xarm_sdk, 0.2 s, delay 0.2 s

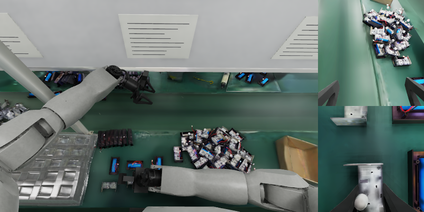R 224 169 24, 0 45 -89, 100 -1 0, 29. L 592 92 218, -26 -84 -48, -95 14 28, 89. Base. Head 0 60. Camera 163 62 878, 49 -1 -87, 0 -100 1
right.set_servo_cartesian([223.6, 169.1, 24.1, -179.8, -26.6, 89.2])
right.set_gripper_position(274)
left.set_servo_cartesian([591.5, 92.3, 218.2, 150.3, -56.2, -72.9])
left.set_gripper_position(842)
base.move(0.0, 0.0, 0.0)
head.move(0.0, 60.3)

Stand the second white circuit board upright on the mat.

right.set_servo_cartesian([223.5, 169.0, 23.7, -179.7, -26.6, 89.2])
right.set_gripper_position(470)
left.set_servo_cartesian([591.6, 92.6, 217.9, 150.3, -56.1, -72.9])
left.set_gripper_position(848)
